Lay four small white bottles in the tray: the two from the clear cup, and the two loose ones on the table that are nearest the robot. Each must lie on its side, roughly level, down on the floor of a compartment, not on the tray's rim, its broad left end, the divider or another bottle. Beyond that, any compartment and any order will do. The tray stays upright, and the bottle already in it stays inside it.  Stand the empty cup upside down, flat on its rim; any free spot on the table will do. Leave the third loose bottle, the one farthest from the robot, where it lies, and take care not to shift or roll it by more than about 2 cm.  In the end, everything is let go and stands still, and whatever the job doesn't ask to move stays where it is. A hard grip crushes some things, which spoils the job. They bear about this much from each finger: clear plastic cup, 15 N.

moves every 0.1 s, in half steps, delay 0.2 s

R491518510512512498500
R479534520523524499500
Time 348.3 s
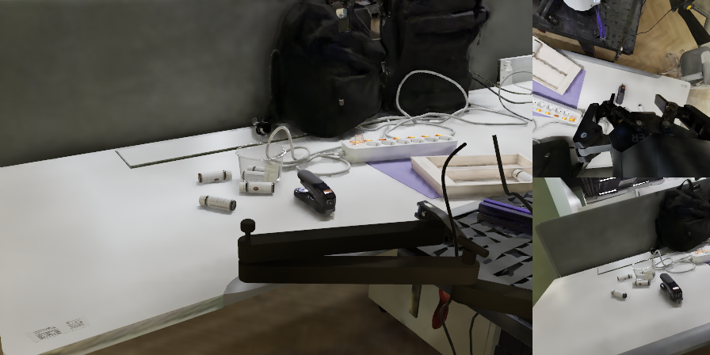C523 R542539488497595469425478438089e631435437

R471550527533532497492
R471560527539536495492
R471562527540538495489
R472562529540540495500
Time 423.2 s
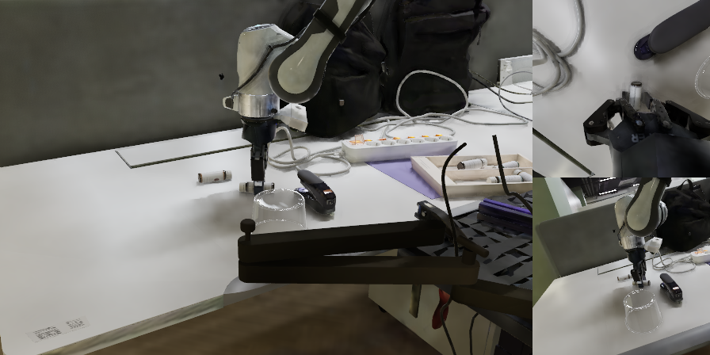C523 R495624510500600499493499400046e581483486

hold
R502498499500500500460
R502498499500500500460
R502498499500500500460
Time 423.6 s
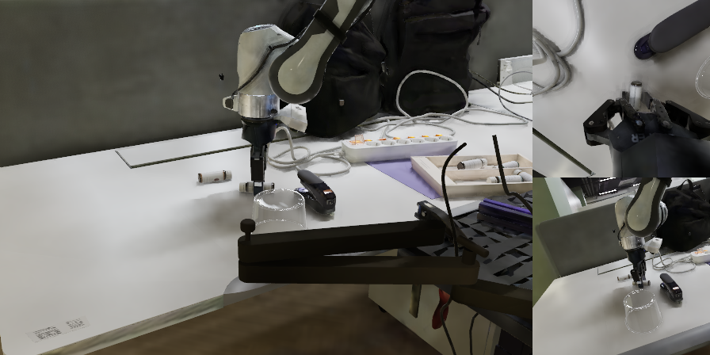C523 R495624510500600499492499400044e581483486

R502498499500500500468
R502498499500500500477
R502498499500500500477
R502498499500500500477
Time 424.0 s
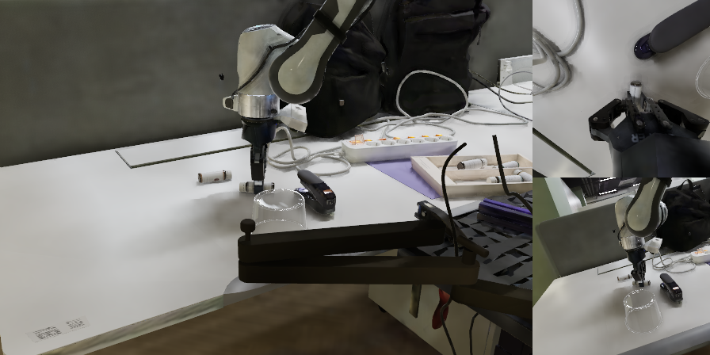C523 R495624510500600499492499400023e581482486

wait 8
R502454499
R502408499
R509374497
R525356494
R559374488494498496490
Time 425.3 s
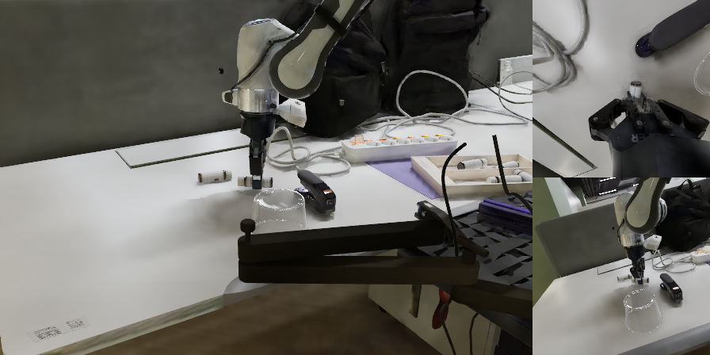C523 R493617512498600501492501400023e583478485

R588400485492496494490
R611438483489494493490
R619466483489492493490
R617482483488492496490
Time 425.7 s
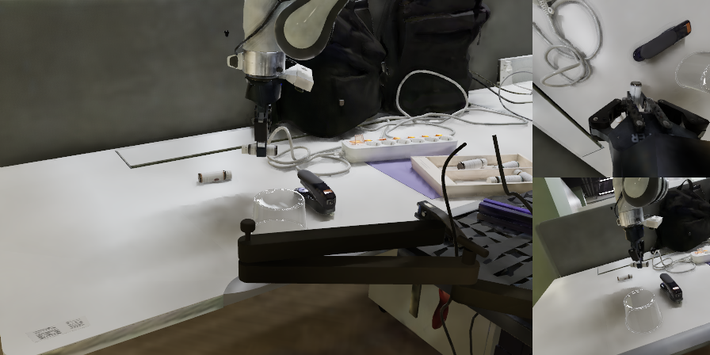C523 R500600513498600500492500400023e591467483

R610488482489492499490
R604488483490492501490
R602486484490492501490
R571484484492494503490
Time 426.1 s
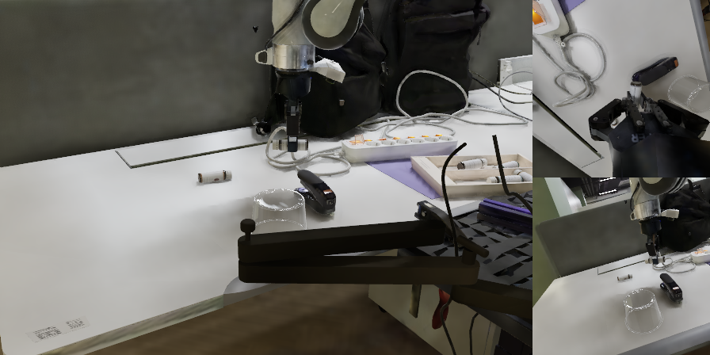C523 R515600513501600497494497400023e599460482

R569482487492494503490
R571484486493492504490
R583484489492492503490
R563484491495494504490
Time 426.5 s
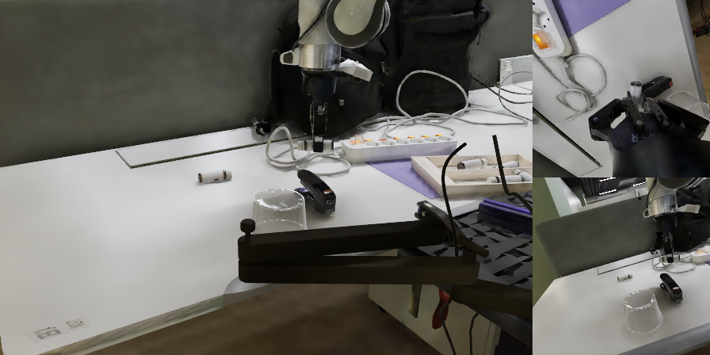C523 R529600512502600493496493400023e606455482

R565484493495494504490
R567484492495494504490
R580484492493492504490
R559484495495494504490
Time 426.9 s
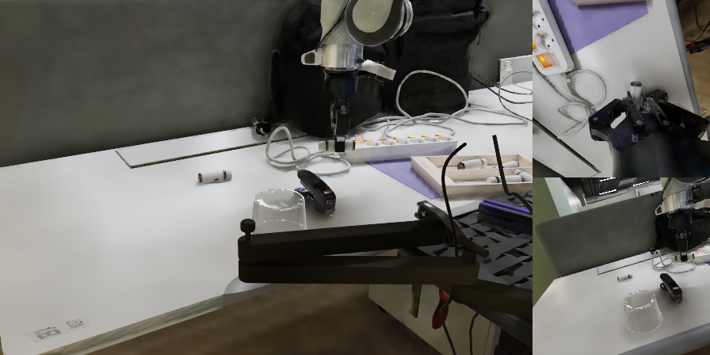C523 R541600512502600491497491400023e612451480

R562486496495494504490e527472468
R566486495495494504490
R576488495495492504490
R587490502495492504490
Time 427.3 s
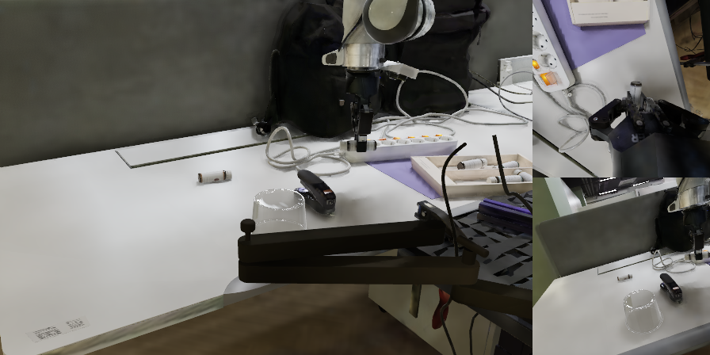C523 R552600512502599487499487401023e617448478

R592492503495492504490
R590494503495492504490
R587496500495492504490
R584498499496492506490
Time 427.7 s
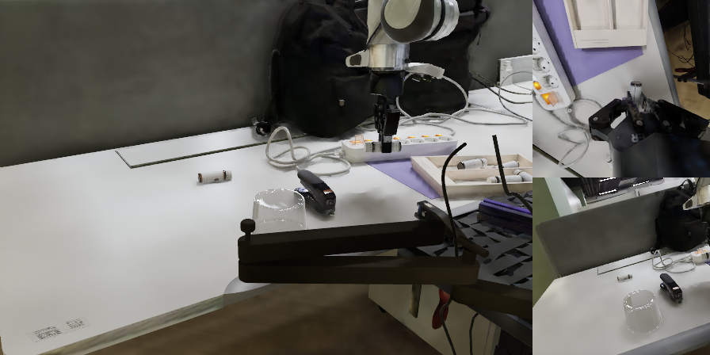C523 R568601512503599484501484401023e621446475

R582500499496492506490
R581502502498492505490
R582504504498492505490
R582504506497492503490
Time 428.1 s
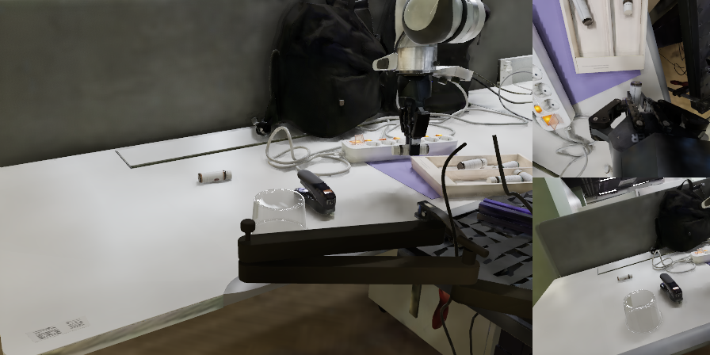C523 R583603512503598481503481402023e626444474

R555500507497494503490
R556502510498494505490
R561506513498492505490
R572508512498492505490
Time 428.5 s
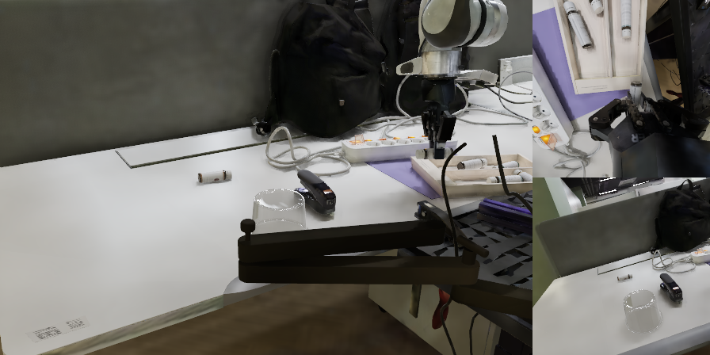C523 R593605511503598479504479402023e630444474

R559506512499494503490
R551506512499494503490
R541504514501492502490
R536504513501492504490
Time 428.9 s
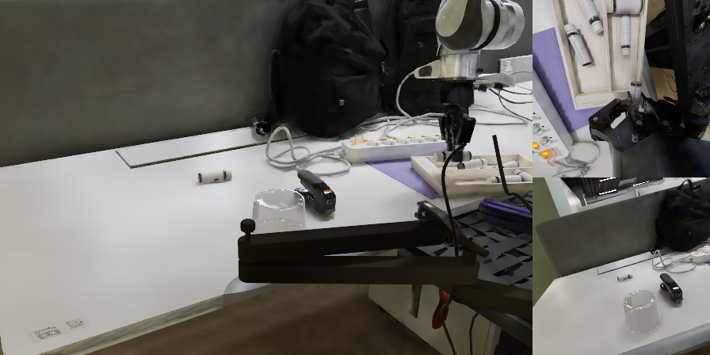C523 R605607511503597476505476403023e633444475

R532504514501492504490
R528504514501492504490
R522504514501492502490
R518504515501494502490
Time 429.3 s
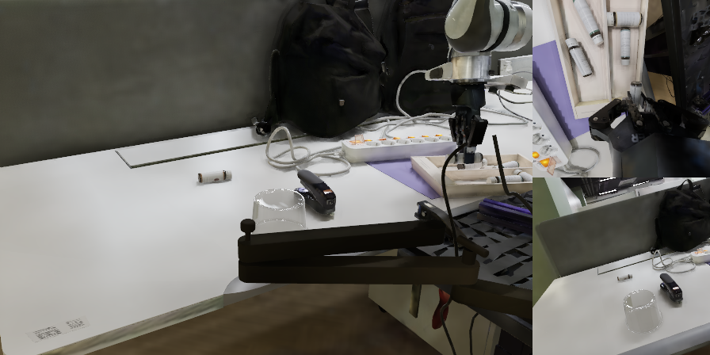C523 R610607511503597476506476403023e635444475

R515504514499494504490
R515504514499494504490
R517504513499494504490
R511504513499494504490
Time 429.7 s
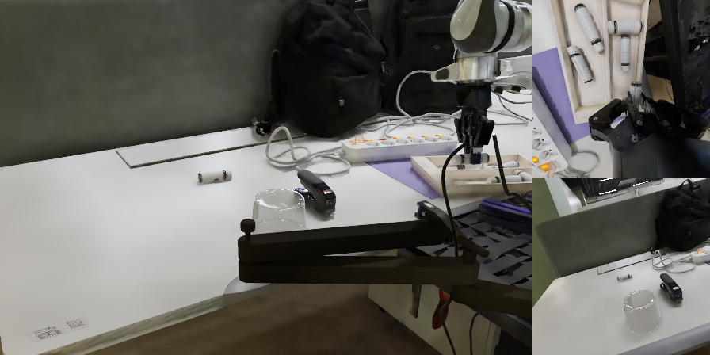C523 R614608511503597476507475403023e636444475

R504504511499494503490
R498504511501494502490
R496504512
R496504512
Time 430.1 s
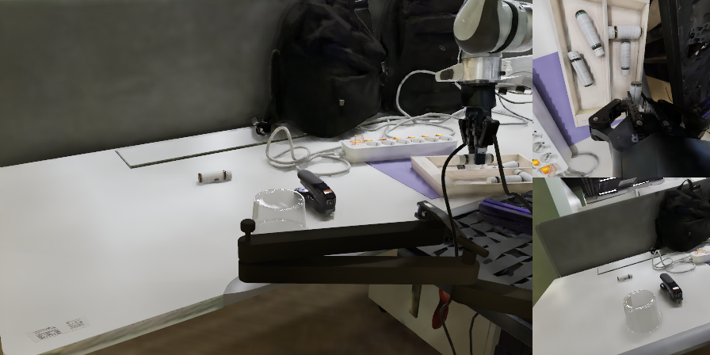C523 R615608511503597475508475403023e636444475

R496504512
R494504513
R493502511
R493502511
